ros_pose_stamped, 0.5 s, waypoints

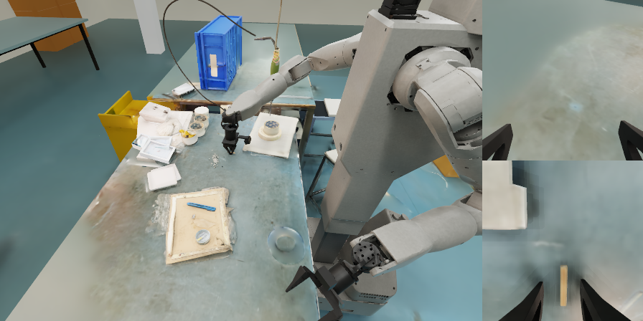R 571 -232 12, 0 -1 -100, 11 99 -1, 32. L 284 523 151, 77 52 -38, 56 -83 0, 89. Camera 412 736 819, 8 -74 -67, -99 -11 0
right_pose: {position: {x: 0.5711, y: -0.2317, z: 0.0124}, orientation: {x: -0.056, y: -0.998, z: 0.005, w: 0.002}}
right_gripper: {position: 0.0318}
left_pose: {position: {x: 0.2836, y: 0.5231, z: 0.1507}, orientation: {x: -0.795, y: -0.240, z: -0.533, w: 0.164}}
left_gripper: {position: 0.0894}

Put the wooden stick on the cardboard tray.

right_pose: {position: {x: 0.5691, y: -0.2320, z: 0.0064}, orientation: {x: -0.064, y: -0.998, z: 0.004, w: -0.001}}
right_gripper: {position: 0.0175}
left_pose: {position: {x: 0.2845, y: 0.5225, z: 0.1508}, orientation: {x: -0.794, y: -0.239, z: -0.535, w: 0.163}}
left_gripper: {position: 0.0893}
